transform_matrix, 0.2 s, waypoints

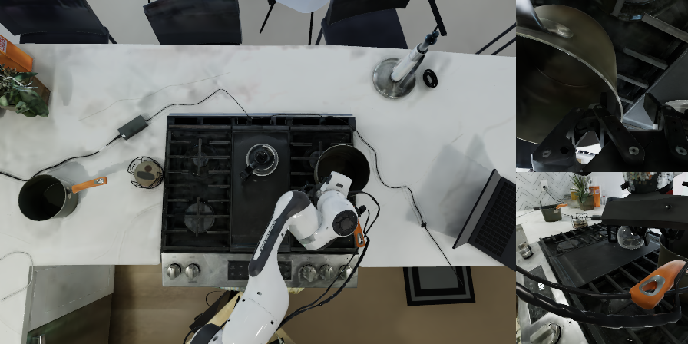R 706 297 154, 25 35 -90, -92 37 -11, 48. Camera 451 323 1271, 11 12 -99, 75 -66 0
matrix: -0.299 -0.920 0.253 0.706 -0.859 0.375 0.350 0.297 -0.417 -0.113 -0.902 0.154; gripper: 0.048

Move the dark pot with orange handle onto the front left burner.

matrix: -0.293 -0.916 0.272 0.720 -0.850 0.380 0.365 0.300 -0.438 -0.125 -0.890 0.149; gripper: 0.049
